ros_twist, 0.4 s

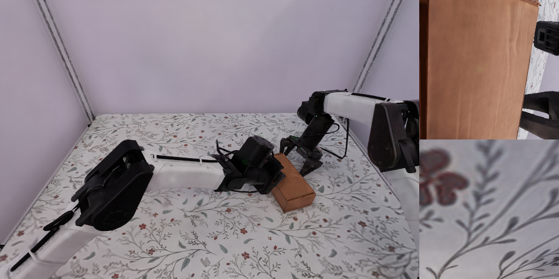R 430 -249 25, -23 41 -89, -90 -43 3, 94. L 360 -196 59, 41 -76 -51, 25 -44 86, 0. Camera -91 8 578, 77 2 -64, 2 -100 -2

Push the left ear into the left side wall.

right_twist: {linear: {x: 0.000, y: -0.018, z: 0.004}, angular: {x: 0.00, y: 0.00, z: 0.00}}
right_gripper: {position: 0.095}
left_twist: {linear: {x: 0.000, y: 0.000, z: 0.000}, angular: {x: 0.00, y: 0.00, z: 0.00}}
left_gripper: {position: 0.000}
